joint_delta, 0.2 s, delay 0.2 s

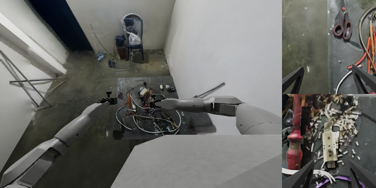R joints -31 -47 82 94 -103 -12 -51, 438 -188 54, 33 -3 -94, -9 -100 0, 61. L joints 34 49 -70 -86 80 32 -27, 587 247 125, 47 -10 -88, -23 -97 -2, 89. Torso joints -67. Base. Head -17 63. Camera 176 40 923, 44 -13 -89, -29 -96 0

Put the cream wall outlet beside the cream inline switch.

R498501500497500501500501 L500500500500500500500501 B500500500
